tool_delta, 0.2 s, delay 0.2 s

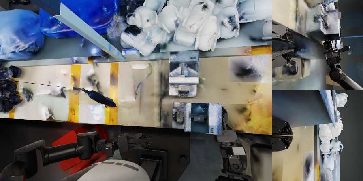R 176 821 -22, -11 24 97, 99 6 10, 0. L -153 821 -200, 97 22 11, 10 6 -99, 18. Camera 849, -27 96 7, 96 27 0

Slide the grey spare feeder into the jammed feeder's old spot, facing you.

R503457505501501502500 L500500500500500500501
